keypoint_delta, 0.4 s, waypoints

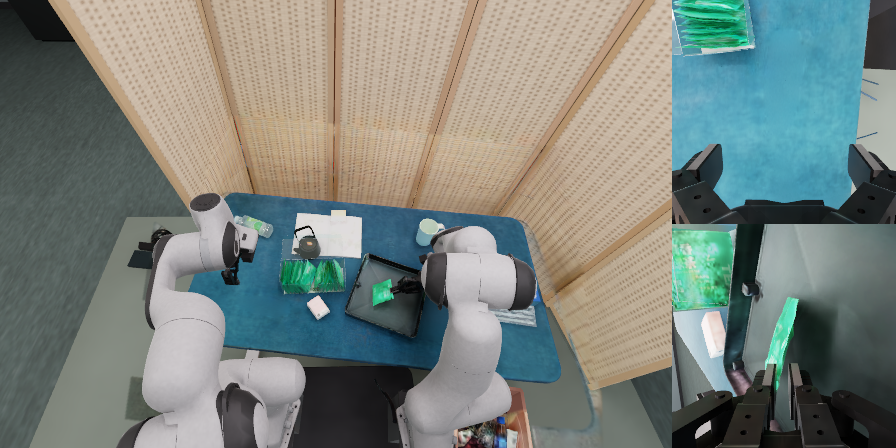R 244 1168 514, -81 58 -6, 58 81 2, 9. L -284 928 475, 2 100 -2, -8 -1 -100, 85. Camera 1233, 1 82 57, 100 -2 0

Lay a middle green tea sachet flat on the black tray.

R502503508503504505492490505 L500500500
